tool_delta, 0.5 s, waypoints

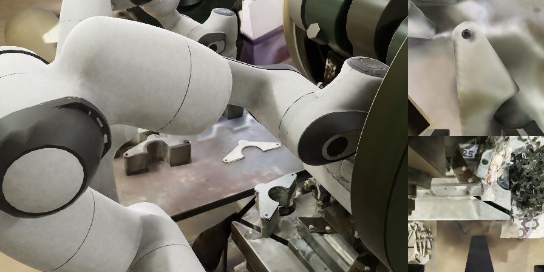R 233 596 614, 1 100 1, 43 1 -90, 78. L 52 820 1423, -1 100 5, -24 4 -97, 37. Camera 906, 0 58 82, 100 1 0

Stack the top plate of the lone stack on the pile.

L501501507500501500503
